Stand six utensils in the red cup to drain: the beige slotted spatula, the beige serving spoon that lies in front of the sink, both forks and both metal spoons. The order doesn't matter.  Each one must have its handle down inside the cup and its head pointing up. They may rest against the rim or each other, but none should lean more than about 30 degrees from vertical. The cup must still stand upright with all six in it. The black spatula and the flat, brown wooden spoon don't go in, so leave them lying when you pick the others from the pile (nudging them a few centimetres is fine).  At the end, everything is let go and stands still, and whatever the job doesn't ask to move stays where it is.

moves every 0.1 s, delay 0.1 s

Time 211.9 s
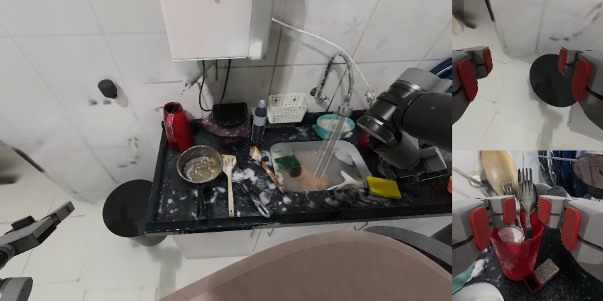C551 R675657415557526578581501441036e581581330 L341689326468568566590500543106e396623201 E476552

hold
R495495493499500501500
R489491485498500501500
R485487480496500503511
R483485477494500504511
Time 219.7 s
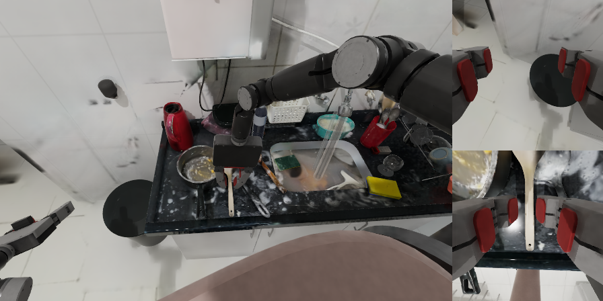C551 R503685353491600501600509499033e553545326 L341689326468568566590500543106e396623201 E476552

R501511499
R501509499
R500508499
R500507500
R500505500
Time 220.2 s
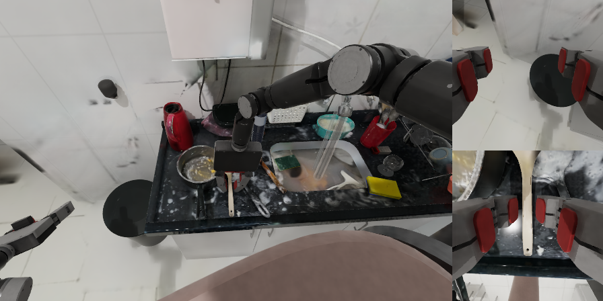C551 R504690353492600502600509500034e552548326 L341689326468568566590500543106e396623201 E476552

R500503500
R500502500
hold
hold
hold
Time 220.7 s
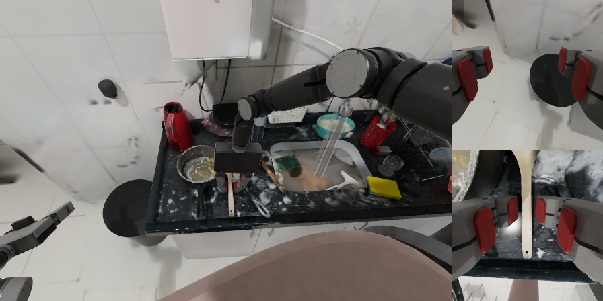C551 R504692353492600502600508500033e552550326 L341689326468568566590500543106e396623201 E476552

hold
hold
R500500500500499501495
R500500500500499501495
R500500500500500500496
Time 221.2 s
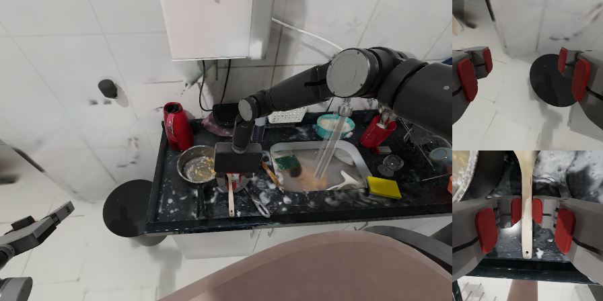C551 R504692353491600502600509501023e552550326 L341689326468568566590500543106e396623201 E476552

hold
hold
hold
hold
hold
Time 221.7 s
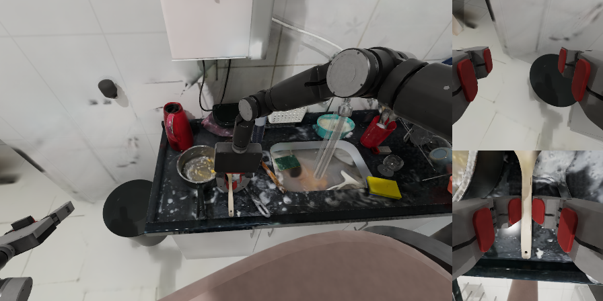C551 R504692353491600502600509501018e552550326 L341689326468568566590500543106e396623201 E476552

R500499500
R500497500
R501494500
R502492500
R503489501
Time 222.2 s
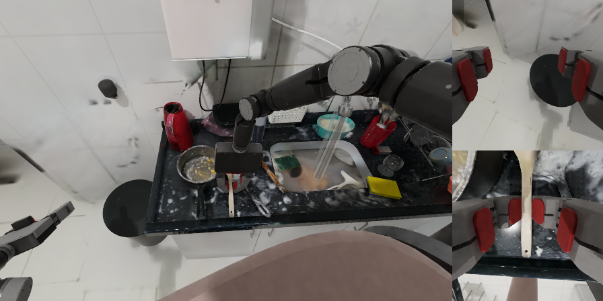C551 R504691352491600502600509501018e553548326 L341689326468568566590500543106e396623201 E476552

R505486501
R503491501
R501498501
hold
hold
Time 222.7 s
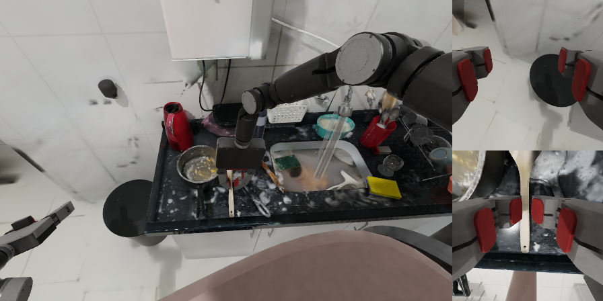C551 R506687353491600502600509501018e554544326 L341689326468568566590500543106e396623201 E476552

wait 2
R499500500500501500514
R498501499500500500514
R497504499500500500505
R496506500500500500505
R498507500
R499508500
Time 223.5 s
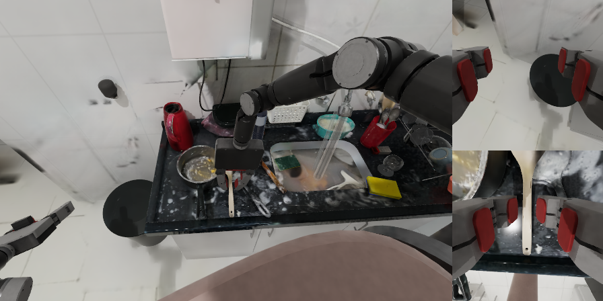C551 R504688353491600502600509501033e553546326 L341689326468568566590500543106e396623201 E476552

R499508500
R499507500
R500505500500501500496
R500503499
hold
